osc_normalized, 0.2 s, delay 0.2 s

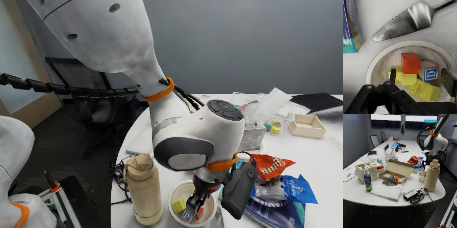R 364 -187 87, -2 8 -100, -99 -12 1, 66. Camera 113 -340 587, 58 62 -53, 72 -70 -3

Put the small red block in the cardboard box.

[0.000, 0.000, 0.000, 0.000, 0.000, 0.000, -0.50]
